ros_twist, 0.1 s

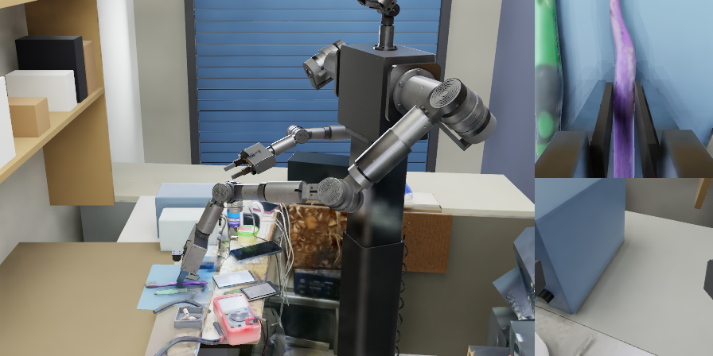R 369 -418 153, 93 1 -37, 2 -100 2, 80. L 677 76 21, 41 -12 -90, -29 -96 -1, 10. Camera 990 1676 927, -32 -88 -34, -94 34 0

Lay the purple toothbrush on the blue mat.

right_twist: {linear: {x: 0.000, y: 0.000, z: 0.000}, angular: {x: 0.00, y: 0.00, z: 0.00}}
right_gripper: {position: 0.080}
left_twist: {linear: {x: 0.002, y: 0.000, z: 0.003}, angular: {x: 0.00, y: 0.00, z: 0.00}}
left_gripper: {position: 0.026}
